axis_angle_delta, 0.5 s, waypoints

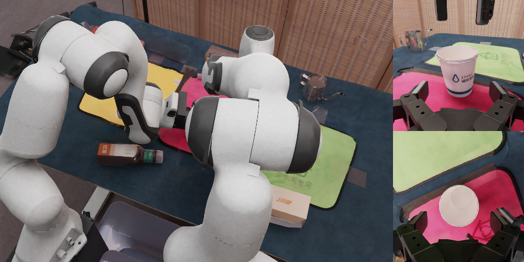R 527 -135 142, 0 0 -100, -90 43 0, 85. L 500 -64 58, 34 -91 -23, -94 -35 0, 85. Camera -244 -294 1226, 50 21 -84, 39 -92 0

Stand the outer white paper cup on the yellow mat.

right position: 1.0 0.6 -2.9; rotation: 0.06 -0.05 -1.00 1.7
left position: 1.9 -5.5 -1.5; rotation: 0.84 0.47 -0.28 1.3
